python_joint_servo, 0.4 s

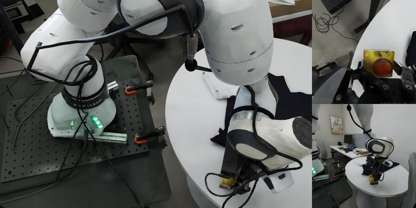R joints -38 36 1 -124 -4 148 -1, 295 395 86, -12 -18 -98, -85 53 0, 75. Camera 528 87 920, -55 13 -82, 23 97 0
arm.servo_j([-0.668, 0.620, 0.024, -2.161, -0.074, 2.574, -0.011])
arm.gripper.move(0.075)

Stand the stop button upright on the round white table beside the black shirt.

arm.servo_j([-0.641, 0.704, 0.018, -2.088, -0.084, 2.591, 0.018])
arm.gripper.move(0.035)
